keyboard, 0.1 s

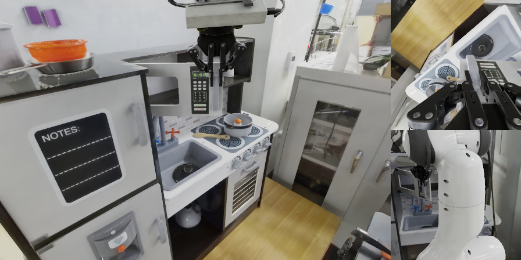R 47 142 506, 3 98 19, -100 2 2, 18. Camera 458, -1 49 87, 100 3 0

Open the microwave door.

> a3 s10 e2 x18
